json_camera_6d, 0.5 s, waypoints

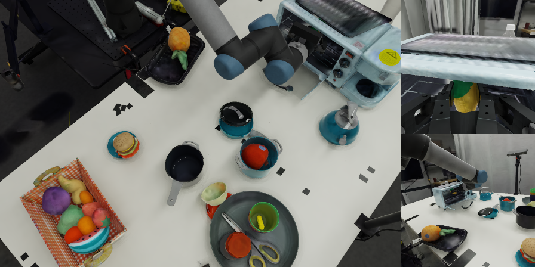R 387 -344 1093, 58 -59 57, 81 53 -27, 31. Camera 971, 0 -46 -89
{"arm": {"position": [0.387, -0.344, 1.093], "rotation": [0.140, -0.615, -0.776, 0.806, 0.526, -0.272], "gripper": 0.031}}

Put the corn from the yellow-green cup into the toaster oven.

{"arm": {"position": [0.399, -0.358, 1.104], "rotation": [0.140, -0.613, -0.777, 0.806, 0.527, -0.271], "gripper": 0.000}}
